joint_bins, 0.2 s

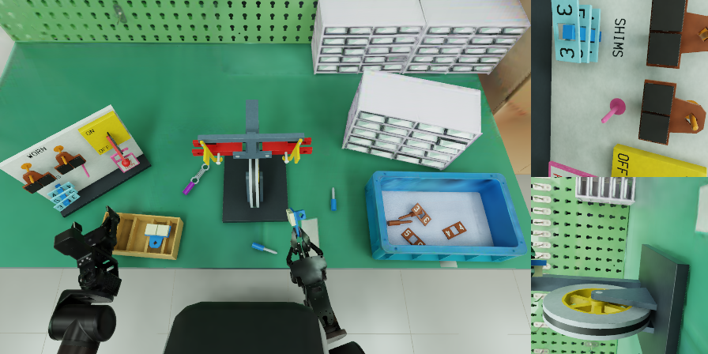R joints 39 -9 19 -134 -173 -17 6, 370 -93 173, 96 23 -18, -24 97 -6, 5. L joints 28 28 6 -107 43 -1 29, 430 461 104, 87 41 -26, 46 -88 13, 89. Camera 138 -19 990, 43 1 -90, 2 -100 0

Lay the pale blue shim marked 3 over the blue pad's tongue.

128 128 128 128 128 128 128 0 115 127 128 147 115 124 137 216
